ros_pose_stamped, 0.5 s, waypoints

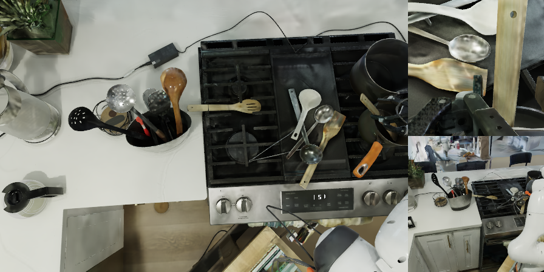R 238 -675 178, 64 14 -75, 37 -92 14, 48. Camera 422 -114 942, 16 -15 -98, -69 -73 0
pose: {position: {x: 0.2384, y: -0.6746, z: 0.1781}, orientation: {x: 0.914, y: 0.203, z: 0.351, w: 0.000}}
gripper: {position: 0.0479}

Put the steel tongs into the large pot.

pose: {position: {x: 0.2219, y: -0.6331, z: 0.2185}, orientation: {x: 0.916, y: 0.262, z: 0.304, w: -0.002}}
gripper: {position: 0.0478}
